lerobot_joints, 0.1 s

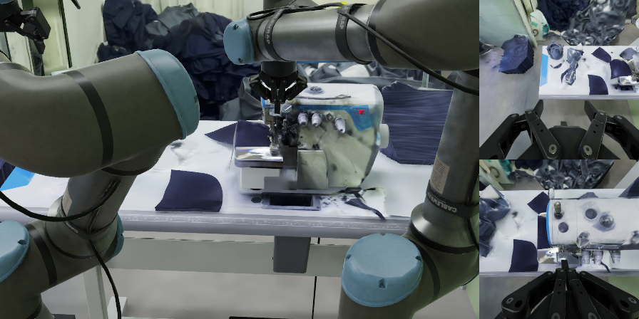R joints -53 -86 -111 -60 81 36, 509 -145 240, 30 0 -95, -1 -100 0, 0. L joints -45 -54 -110 -85 71 41, 375 367 410, 48 -2 -88, -1 -100 1, 87. Camera -727 -128 801, 87 5 -49, 6 -100 0
{"right_j1.pos": -52.5, "right_j2.pos": -85.7, "right_j3.pos": -111.1, "right_j4.pos": -59.8, "right_j5.pos": 80.7, "right_j6.pos": 36.0, "right_grip.pos": 0, "left_j1.pos": -45.3, "left_j2.pos": -54.1, "left_j3.pos": -110.4, "left_j4.pos": -85.4, "left_j5.pos": 71.5, "left_j6.pos": 41.1, "left_grip.pos": 99}

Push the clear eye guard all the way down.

{"right_j1.pos": -52.2, "right_j2.pos": -85.8, "right_j3.pos": -113.9, "right_j4.pos": -56.9, "right_j5.pos": 80.6, "right_j6.pos": 36.3, "right_grip.pos": 0, "left_j1.pos": -45.3, "left_j2.pos": -54.1, "left_j3.pos": -110.4, "left_j4.pos": -85.4, "left_j5.pos": 71.5, "left_j6.pos": 41.1, "left_grip.pos": 100}
